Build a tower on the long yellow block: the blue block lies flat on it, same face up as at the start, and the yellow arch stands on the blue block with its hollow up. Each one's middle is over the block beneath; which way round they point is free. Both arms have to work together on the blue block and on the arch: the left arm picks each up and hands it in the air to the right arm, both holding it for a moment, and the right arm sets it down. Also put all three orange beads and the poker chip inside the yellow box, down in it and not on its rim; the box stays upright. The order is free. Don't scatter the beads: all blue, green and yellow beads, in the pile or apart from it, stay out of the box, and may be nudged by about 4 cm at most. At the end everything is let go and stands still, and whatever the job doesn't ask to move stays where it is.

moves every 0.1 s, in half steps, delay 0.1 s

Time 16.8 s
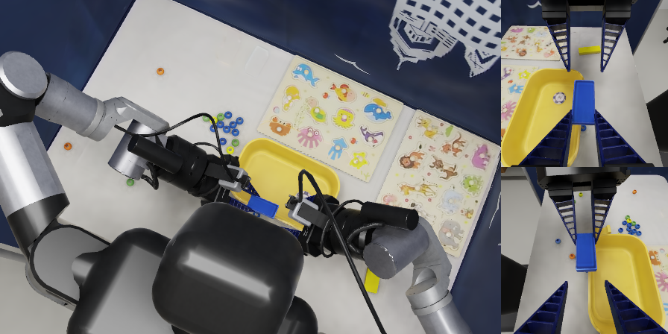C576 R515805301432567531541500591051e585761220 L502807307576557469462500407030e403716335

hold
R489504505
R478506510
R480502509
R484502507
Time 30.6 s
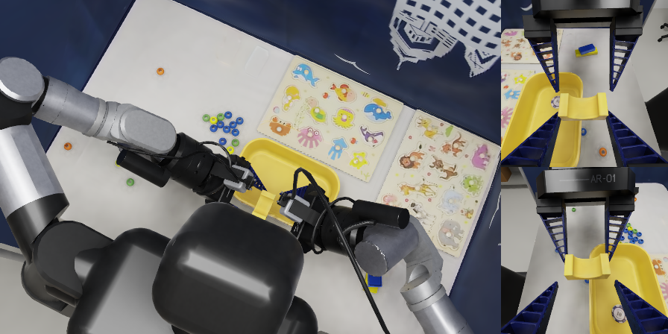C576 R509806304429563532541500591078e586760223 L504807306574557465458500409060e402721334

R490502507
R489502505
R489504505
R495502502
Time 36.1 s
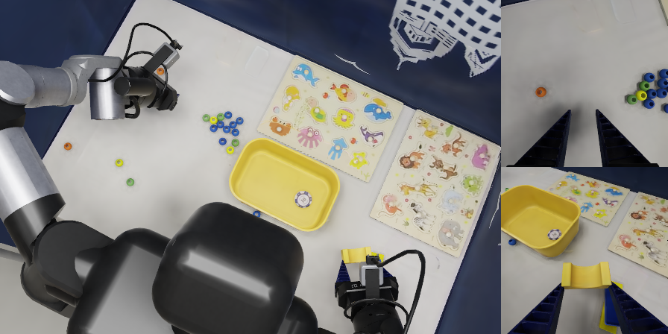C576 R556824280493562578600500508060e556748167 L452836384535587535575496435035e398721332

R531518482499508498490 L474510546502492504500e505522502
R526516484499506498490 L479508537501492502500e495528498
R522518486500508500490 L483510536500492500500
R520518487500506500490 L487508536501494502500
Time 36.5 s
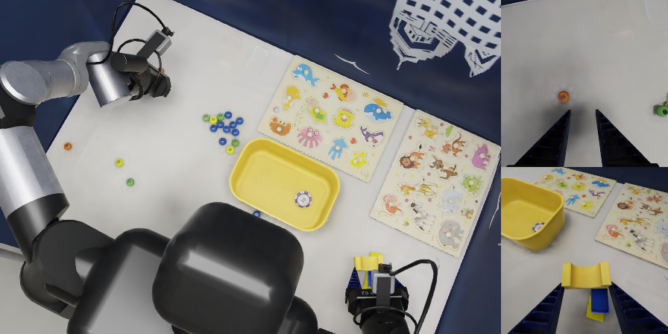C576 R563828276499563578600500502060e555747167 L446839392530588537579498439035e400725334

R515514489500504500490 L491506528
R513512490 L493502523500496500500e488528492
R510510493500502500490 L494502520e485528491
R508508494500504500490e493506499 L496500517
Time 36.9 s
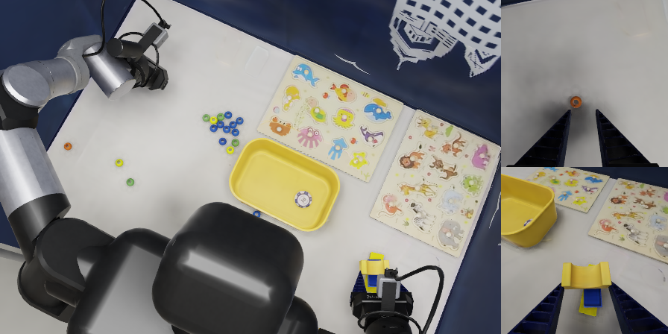C576 R566831275501562578600500499060e556746167 L443841397528589537581499441035e401729333

R507506497e491506500 L496500517502496499500
R509506496 L499502513
R511506495 L499502513
R509504496499502498490 L497500512500496500500
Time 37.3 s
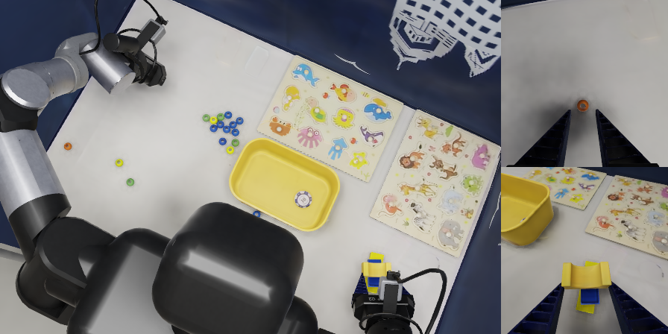C576 R567832274502562578600500497060e555747167 L442841400528588538582499442035e401731333

R504502498 L500498509
L504498505
L506496504
L506496504
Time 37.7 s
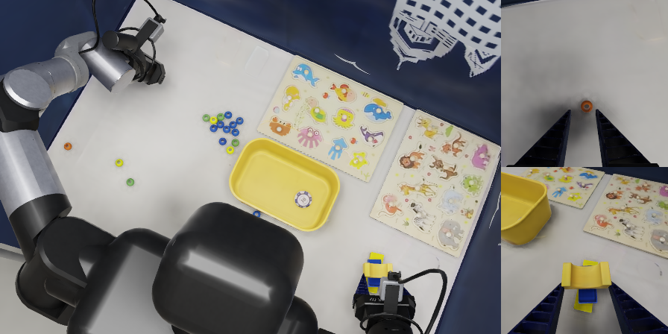C576 R568833273503563578600500496060e555747167 L441842400527589538583499444035e401732333

L504496505
L504496505
L503498503
hold
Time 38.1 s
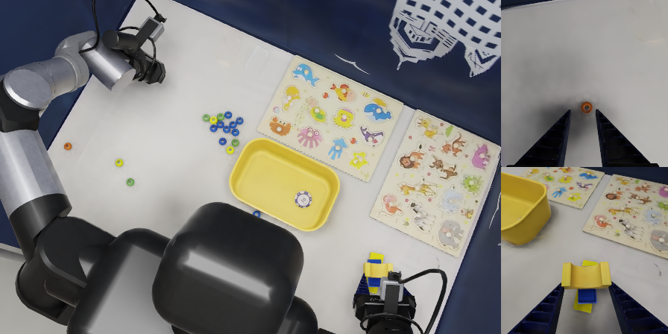C576 R568833273503563578600500496060e554747167 L441842401527589538583499444035e401732333

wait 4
R500510500 L502512499
R500518500 L504522498
R500520500 L503524497
R501516502 L500518500
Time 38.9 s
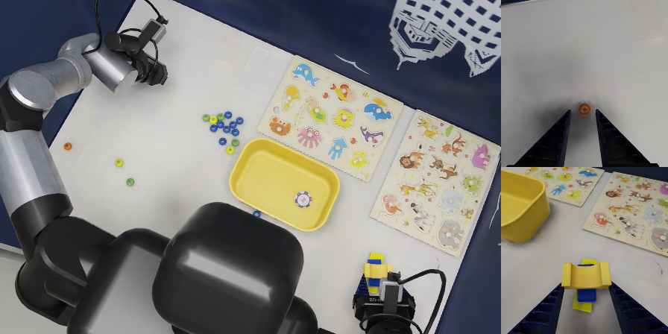C576 R568835273503563578600500496060e555748167 L442844401527589538583499444035e402734333

R499512503 L500514500
R498510501 L500512500
R498510501 L500512500
R500512500 L500512500
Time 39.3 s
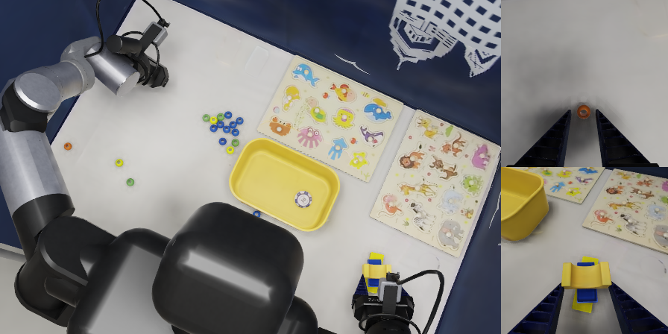C576 R568837273503563578600500496060e555749168 L443847401527589538583499444035e404736333

R501510502 L500512500
R499506503500500500517 L500508500500500500474
R499502503500500500517 L500502500500500500474
R498502501500500500513 L499502498500500500486
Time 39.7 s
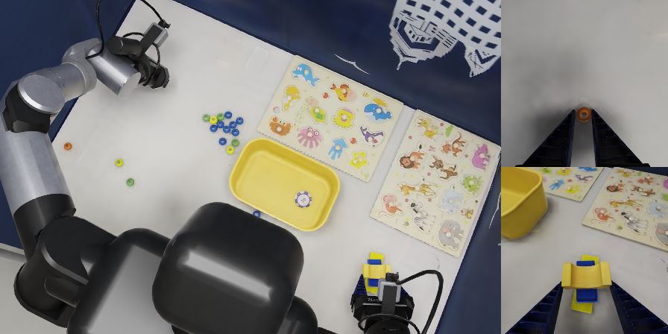C576 R568839273503563578600500496069e555750168 L443849401527588538583499444021e404738333

L499502498500500500493
L499502498500502500493
L498502496500502500493
hold
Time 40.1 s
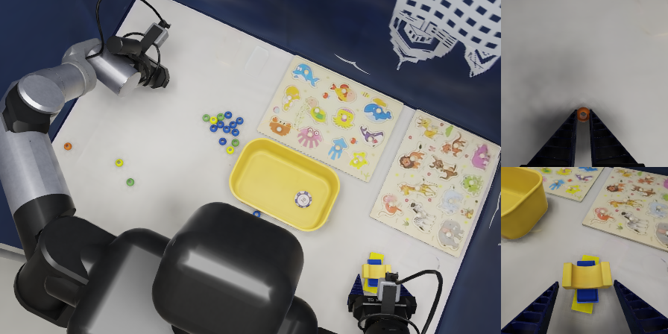C576 R568839273503563578600500496076e555751168 L443849401527588538582499443018e404738333

hold
hold
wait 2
R501494497 L500474496498500501490
R500488496 L506444493497500503490
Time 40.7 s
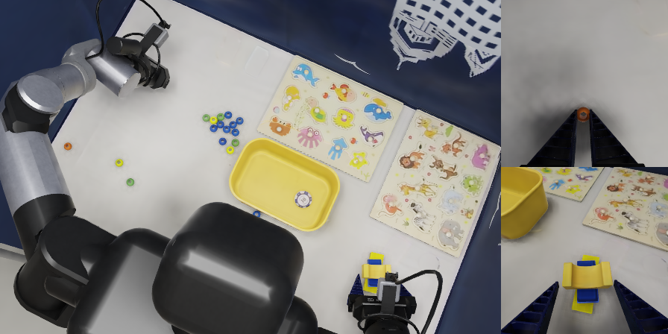C576 R568839273503563578600500496076e555750168 L443848400527588538582499443017e404737333

R501484493 L525430487499500503490
R500484491 L541438473498502501490
R500484491 L541444464496504502490e481466495
R500488496 L525464482e484488494
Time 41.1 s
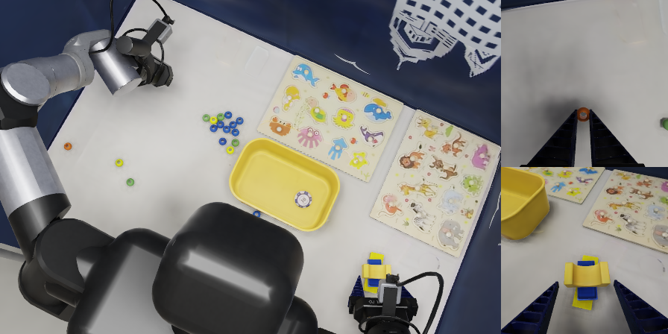C576 R568836272503563578600499496076e555748167 L446837396525590536583500444017e402727334

R500488496 L535468480497500499490
R501486493 L542466466
R501484493 L557456462498502501490
R499484494 L557466455496502502490
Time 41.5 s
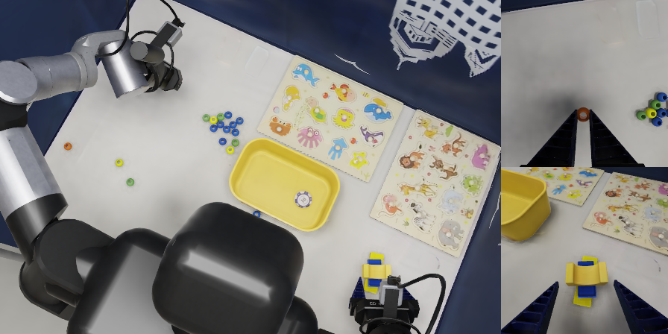C576 R568833271503563578600499496076e555746166 L453830390523591534583499444017e400723333

R499484494 L559474456
R499484494 L563478455498502501490
R500488496 L544486472
R500488496 L545488474499502498490e511512504
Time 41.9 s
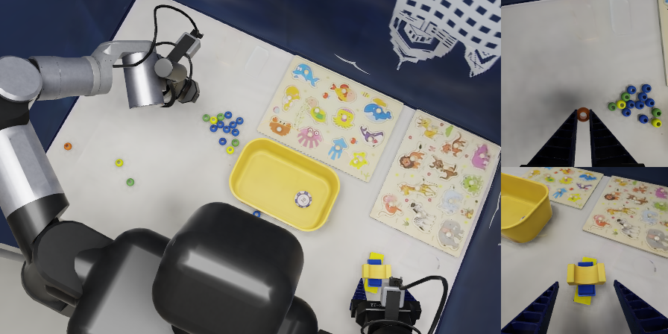C576 R568830271503562578600499496076e554743165 L462826381522592532583500444017e403721335

R500486496 L547492464498500501490e513516505
R500484496 L566494447
R500490496 L542494471
R500490496 L542492471497502499490
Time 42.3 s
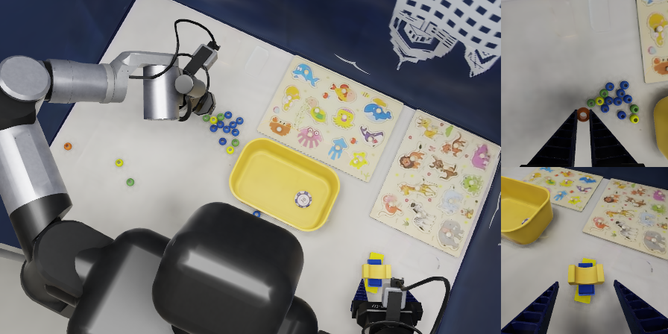C576 R568828270503562578600499496076e554741164 L471826373521593530583499444017e406723336

R501486497 L550492465498500501490
R499482498 L568492451498502501490
R498490496 L543494473
R498490496 L543494473497502499490
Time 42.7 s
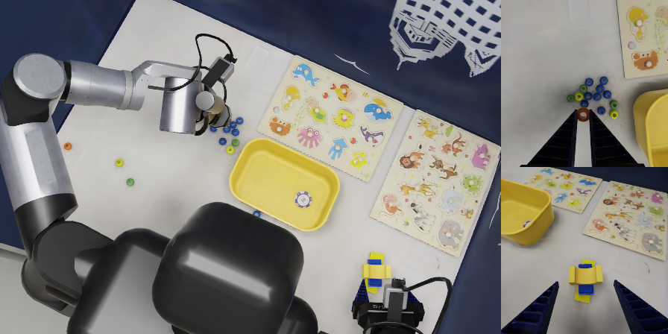C576 R568825270503562578600499496076e554739163 L479826365519594528583500444017e412724338

R501486497 L548494466
R501482497 L564492452497502499490
R499488498 L540492472e525518502
R499490498 L543494473500502500490e527520501
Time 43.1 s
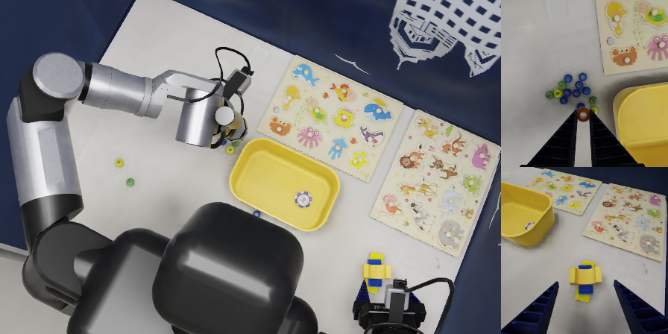C576 R568823269503562578600499496076e554736163 L487826358519595526583499444017e419726339

R499486498 L549498461498500501490
R499482498 L565494450496502500490
R499488498 L540492476
R501490497 L540498476
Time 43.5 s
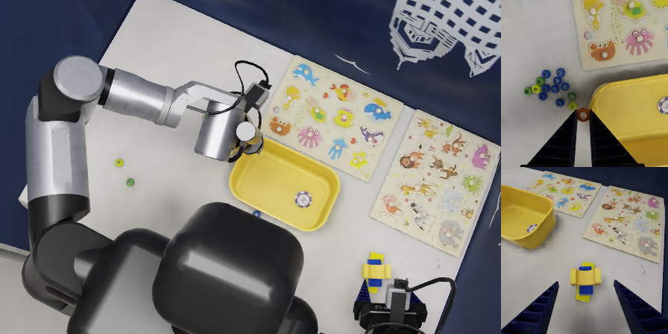C576 R568820269503562578600499496076e554735162 L496826349518595524582499443017e427730339

R500486496 L547504464498498501490
R499482498 L561508449496502502490
R499482498 L547528468e545540489
R499482498 L535550480e533552486
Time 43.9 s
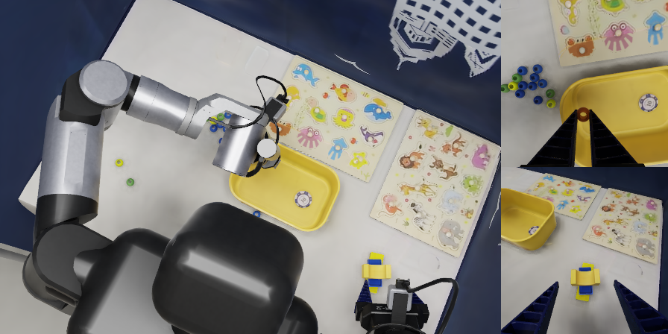C576 R568817269503562578600499496076e554732162 L504828342516596523582499443017e436733338

R499484498 L522558481
R499490498 L515534489
R499492498 L504530498
R499492498 L503532503
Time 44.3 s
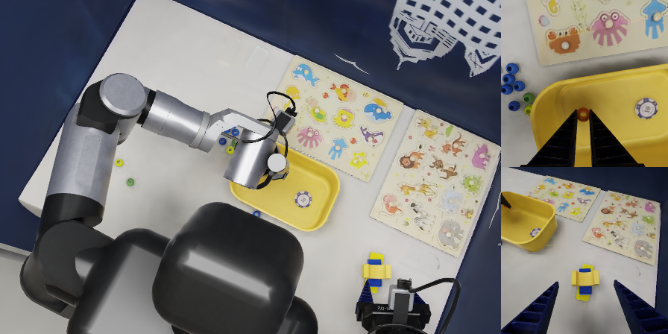C576 R568814269503562578600499496076e554730161 L508837339517596522582499443017e441741336

R499492498 L502534499
R499494498 L503528501
R499494498 L501522502
R497494499 L501516502
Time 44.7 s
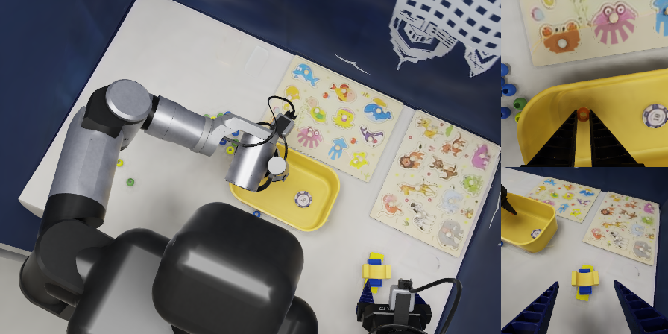C576 R568813268503563578600499496076e554729161 L508843339517596523583499444017e442745334

R498496501 L503514501
R500496500 L504512500
L503512501
R499496498 L503512501
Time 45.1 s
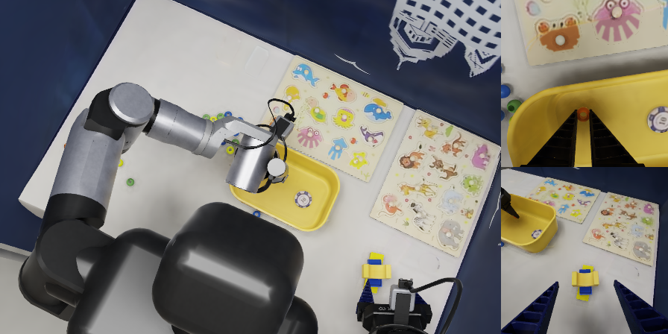C576 R568813269503563578600499496076e554728161 L508846339517596522583499444017e442746334

R499496498 L503510501
L503506501498500501515
L503502501500500500515e498510496
L504498500500500500511e497508497
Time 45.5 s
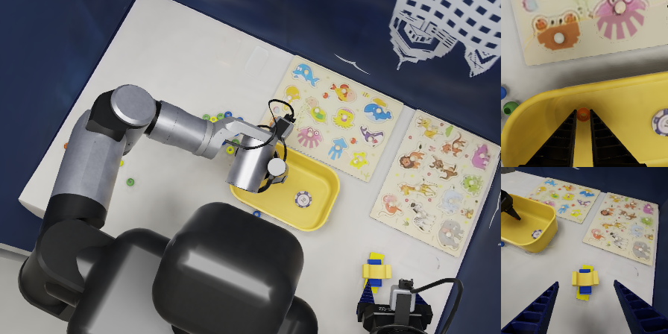C576 R568812268503563578600499496076e554727161 L508848339516596522582499443024e442748333

L505498498
L506498499
L504498500
L504498500
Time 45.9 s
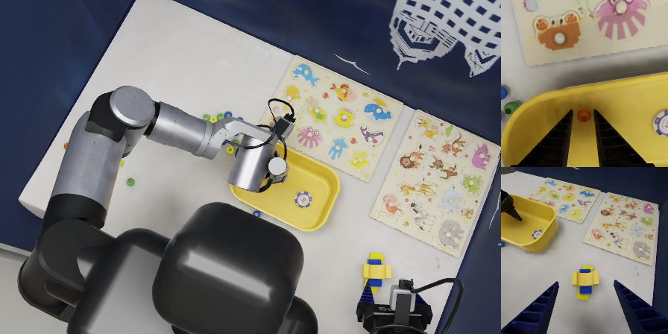C576 R568812268503563578600500496076e554727161 L508848339516596522582500443030e442748333

L504498500
L504498500
L504498500
L504498500
L504498500
L504498500
L504498500
L504498500
L504468500504494498500
L504440500505488498500
L500408504509486496500
L490394507512482497500
L470420507512482497500
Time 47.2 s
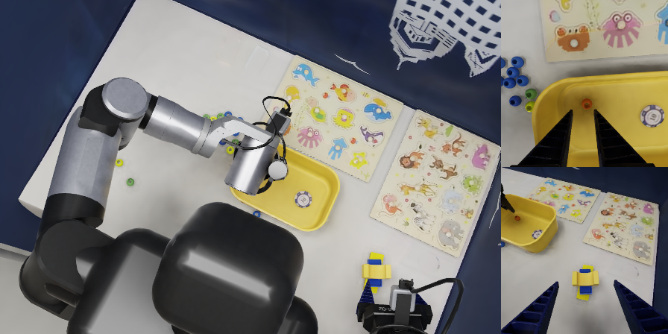C576 R568812268503563578600500496076e554727161 L506836339513595528588502452030e440743335

L450452506512484497500e453494508
L438470508510486498500e445504504
L438482503505486498500
L435490507506488499500
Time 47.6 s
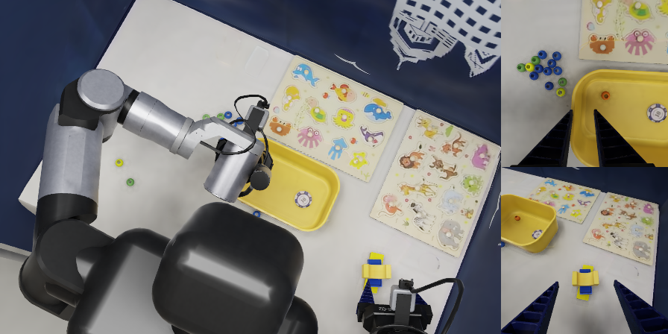C576 R568812268503563578600500496076e554727161 L495826340511593536593503464030e431740337

L431498506508488499500
L426500506506488499500
L424500505507488501500
L427498508509488500500e440508487
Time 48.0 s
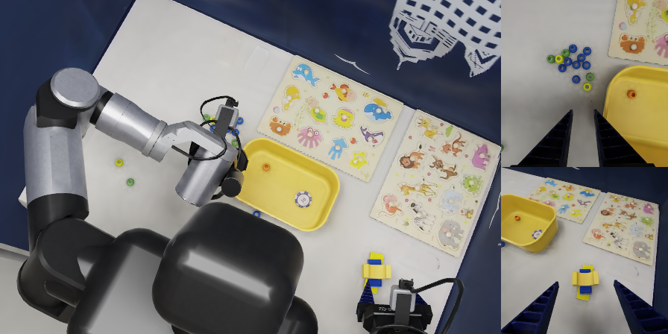C576 R568812268503563578600500496076e554727161 L481826342508590542596504473030e420739337

L427502504506488499500e436508484
L429500507505486498500
L430496509506488499500
L426498506507488501500
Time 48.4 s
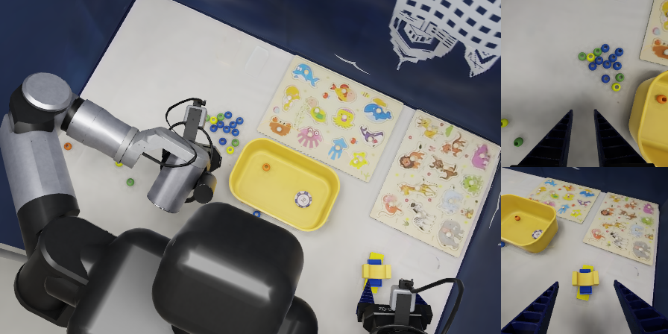C576 R568812268503563578600500496076e554727161 L466826344504588547598505482030e408739334

L426500506506488499500
L426500506506488499500
L426500506506486499500
L428500505506488499500e443492470
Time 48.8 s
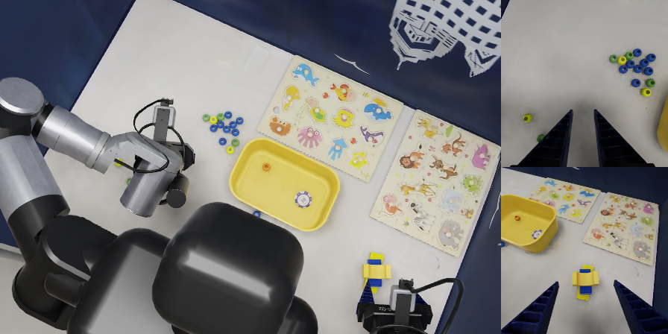C576 R568812268503563578600500496076e554727161 L451825346500585552600505492030e397736330

L426500506507488501500e444490468
L429498507506486499500
L430498509508486499500
L425500509507488501500
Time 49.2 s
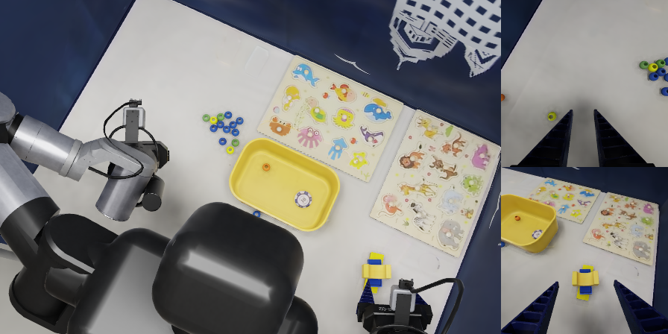C576 R568812268503563578600500496076e554727161 L436825347496583556600504502030e386733324

L425506504504488500500
L426508506506486499500
L424510507507486501500
L424514507507486501500
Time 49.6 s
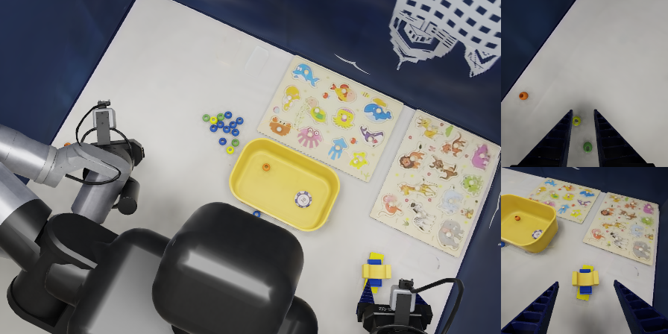C576 R568812268503563578600500496076e554727161 L422826348491580559599503511030e379728319

L425518509509486500500
L424520507507486501500
L426526506507486501500
L430530509507488501500e484510479
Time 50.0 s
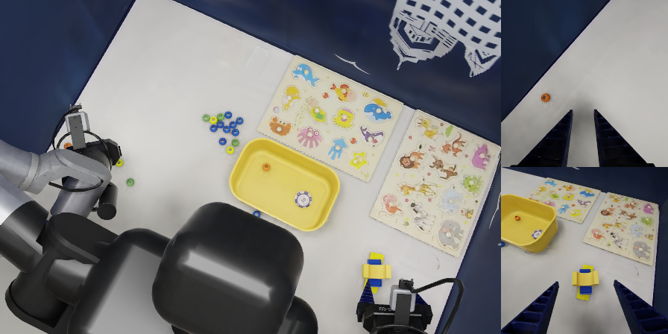C576 R568812268503563578600500496076e554727161 L407830350485577562598501521030e375726314

L435530507505488502500
L458516510507492501500
L474514509506494499500
L472518506504494500500
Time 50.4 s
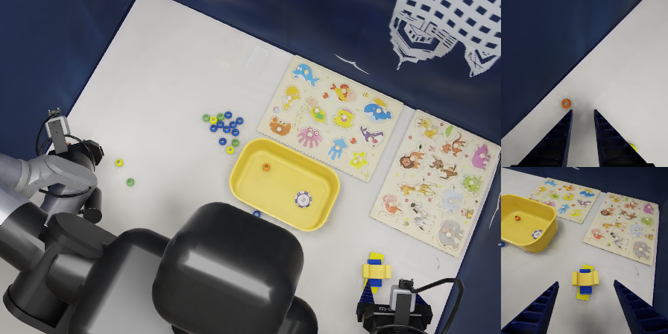C576 R568812268503563578600500496076e554727161 L396835351480574564596501529030e373727312

L472518506503494501500
L477516503
L482512504503498501500
L484510503503496501500
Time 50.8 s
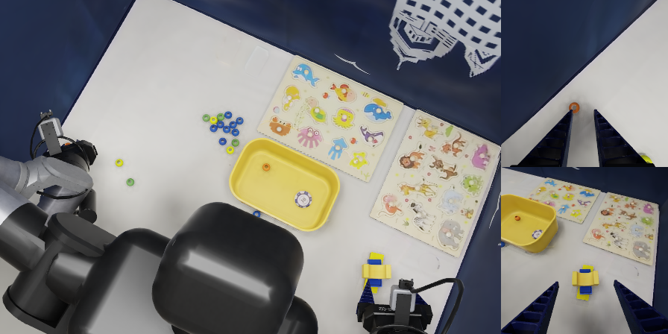C576 R568812268503563578600500496076e554727161 L392838352478573564595500532030e373729311

L488508503
L488506503
L488506503502498499500
L488508503
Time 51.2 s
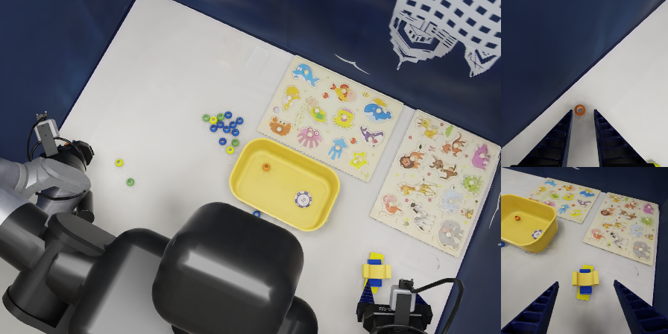C576 R568812268503563578600500496076e554727161 L389840352477573565594500534030e373730311

L493506503
L496504502
hold
hold
